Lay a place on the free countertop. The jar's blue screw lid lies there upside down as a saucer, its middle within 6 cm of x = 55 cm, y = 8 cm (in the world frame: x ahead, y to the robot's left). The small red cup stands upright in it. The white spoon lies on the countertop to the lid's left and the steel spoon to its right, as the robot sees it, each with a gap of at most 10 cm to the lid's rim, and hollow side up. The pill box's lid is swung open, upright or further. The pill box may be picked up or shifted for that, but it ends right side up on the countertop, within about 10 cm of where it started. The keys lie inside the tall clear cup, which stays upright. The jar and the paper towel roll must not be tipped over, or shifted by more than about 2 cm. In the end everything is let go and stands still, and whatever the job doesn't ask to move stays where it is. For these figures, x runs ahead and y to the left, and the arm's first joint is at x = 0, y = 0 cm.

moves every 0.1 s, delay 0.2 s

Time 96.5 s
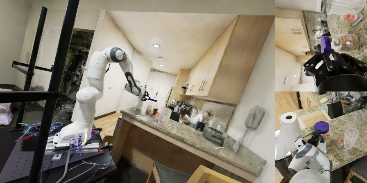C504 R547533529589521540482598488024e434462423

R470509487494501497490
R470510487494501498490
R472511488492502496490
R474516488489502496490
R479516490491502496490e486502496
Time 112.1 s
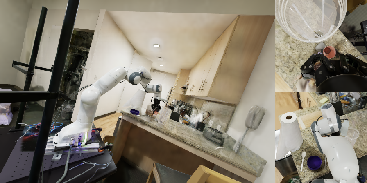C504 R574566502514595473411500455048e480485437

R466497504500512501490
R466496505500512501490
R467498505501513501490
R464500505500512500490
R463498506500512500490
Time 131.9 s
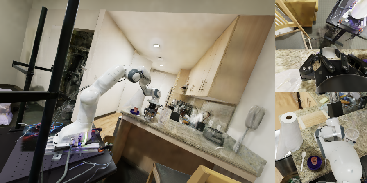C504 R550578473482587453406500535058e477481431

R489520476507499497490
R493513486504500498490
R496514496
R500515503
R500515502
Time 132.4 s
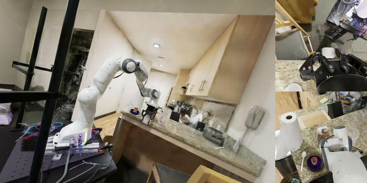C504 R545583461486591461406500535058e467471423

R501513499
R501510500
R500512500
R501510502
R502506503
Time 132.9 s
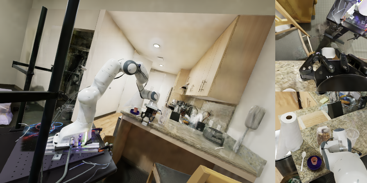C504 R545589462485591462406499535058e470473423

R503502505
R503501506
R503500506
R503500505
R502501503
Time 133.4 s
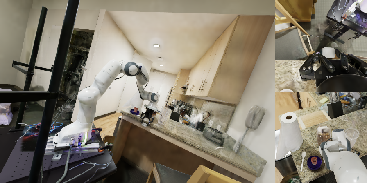C504 R546591464485591462406500535058e472475424

hold
hold
hold
R501500503
R502500504
R502500504
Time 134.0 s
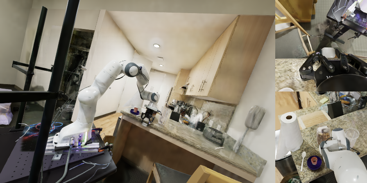C504 R547592465485591461406500535058e473475425

R502500504
R502500504
R502500504
R502500504
R502500504
R502500504
R502500504
R502500504
R502500504
R502500504
R502500504
R502500504
R502497504502500499490
R502493503
R501490503504500498490
R500489504505499498490
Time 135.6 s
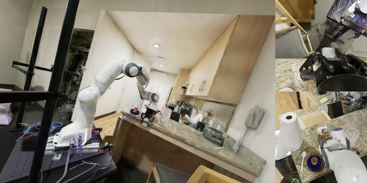C504 R547591465485591461406500535058e473475425

R499491504509499497490
R499493504511500496490
R499493504516500495490
R499493504517500494490
R498492503517500494490
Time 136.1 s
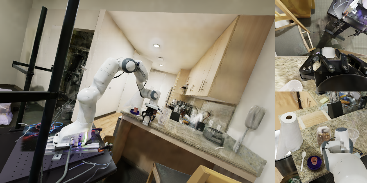C504 R547586465490596473406500535058e465470421

R496493499515500495490
R498493504516500494490
R500495506516500494490
R500497509517499494490
R501497510518499494490
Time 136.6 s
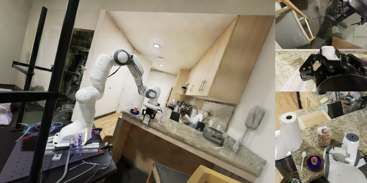C504 R549582468501600502406500535057e452464417

R500488505514500495490
R497480500510500497490
R496470500509500497490
R497469499510500497490
R497483498506499498490
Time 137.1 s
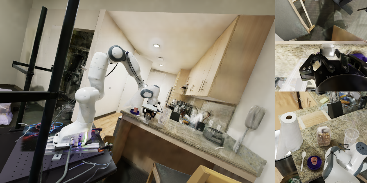C504 R550575472511596527406500535057e443462417

R496497498
R497505499
R499503499
hold
R499501498
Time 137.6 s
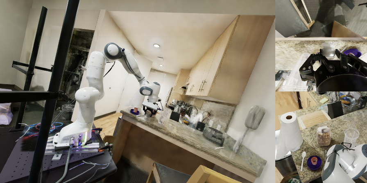C504 R549568472513593534406500535057e437461416

R499501499
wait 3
R503497504507500498490
R506494508515500495490
R513494513520500492490
R516497518519500492490
R522499525519500492490
R526501527519500493490
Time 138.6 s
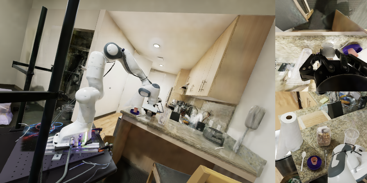C504 R553566476519583553406500534057e439461416

R528502527519500493490
R527503528519500493490
R524505525519501492490
R521507521518501492490
R512505511511500495490
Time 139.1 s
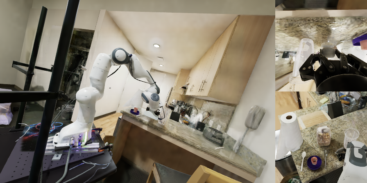C504 R565567490528558577406499534057e453464416

R509505508511500496490
R507505508515500494490
R504512502512500495490
R501516493505500498490
R499503497
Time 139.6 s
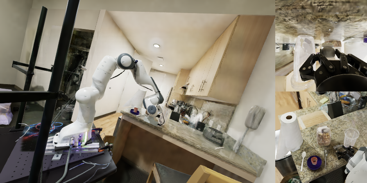C504 R570571496533533588406500535057e464468415

R497501500
R498506497
R498508496
R499505498
R499506499
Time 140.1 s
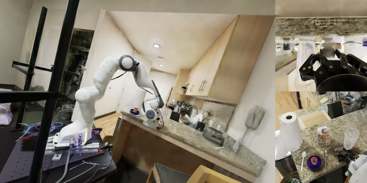C504 R570574494533531589406500535057e468470414

R499506498
R500506498
R500504499
hold
hold
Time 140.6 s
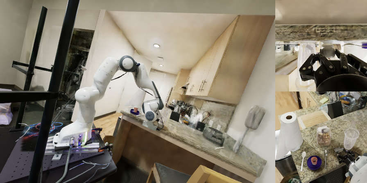C504 R570577493533531589406500535057e469471413

hold
R500503500
R499505499
R499506499
R499505498
R500502499
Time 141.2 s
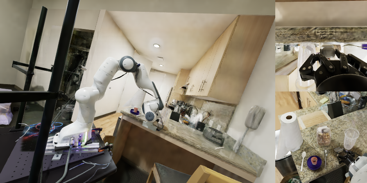C504 R569578493533531589406500535057e470471413

hold
hold
hold
R500500500500500500515
R500500500500500500515
R500500500500500500515
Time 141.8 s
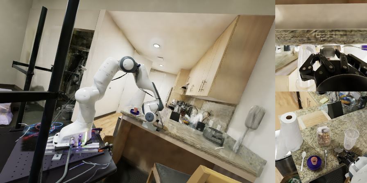C504 R569579492533531589406500535057e470472413

R500500500500500500508
hold
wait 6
R497496494493500503500
R494492488485500506500
R492485488480500507500
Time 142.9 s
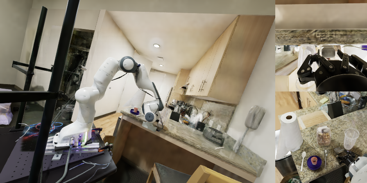C504 R569579492533532589406500535072e469471413

R490485493481500508500
R491493493482500508500
R493492493481499508500
R494487496481500507500
R494486498481500507500
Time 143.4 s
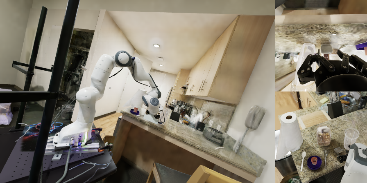C504 R566574487527562574406500535072e457466416

R495487498481500507500
R497487496481501508500
R498484498481501508500
R498483498481500507500
R500490498488500504500
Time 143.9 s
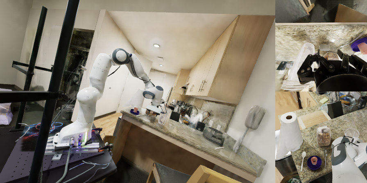C504 R563567486518586549406500535072e451464417

R502497499496501501500
R501504498
hold
R500498501
R500498501
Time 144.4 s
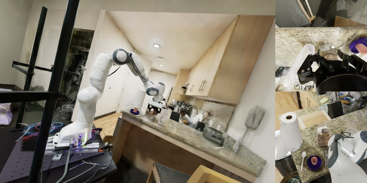C504 R563564485513592536406500535072e451464418

hold
hold
hold
hold
hold
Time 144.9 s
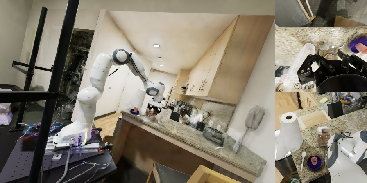C504 R563563486514592536406500535072e451464418

hold
hold
hold
hold
hold
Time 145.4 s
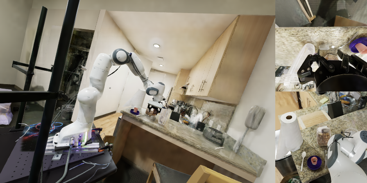C504 R563563486514592536406500535072e451464418

hold
hold
hold
hold
hold
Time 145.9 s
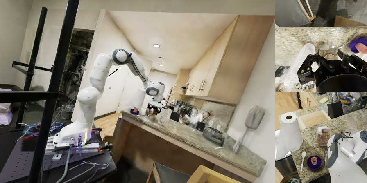C504 R563563486514592536406500535072e451464418

done
